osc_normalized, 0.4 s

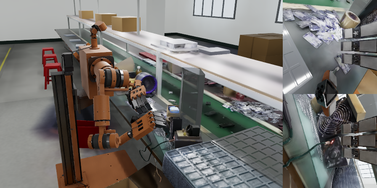R 297 -381 118, 66 25 -71, -38 92 -2, 49, tips -133 -50 134, -147 -106 132, -126 -135 130, -103 -161 117. L 334 33 57, 37 5 -93, 41 -90 11, 48, tips -132 60 129, -141 113 127, -118 141 127, -93 166 116. Camera -330 -1656 860, 35 87 -34, 93 -37 0

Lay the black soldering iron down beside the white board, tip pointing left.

[-0.111, 0.327, -0.187, -0.496, 0.580, 0.647, 0.16, 0.000, 0.000, 0.000, 0.000, 0.000, 0.000, 0.000, 0.000, 0.000, 0.000, 0.000, 0.000, -0.029, 0.276, 0.013, -0.011, 0.043, 0.307, 0.22, 0.000, 0.000, 0.000, 0.000, 0.000, 0.000, 0.000, 0.000, 0.000, 0.000, 0.000, 0.000]
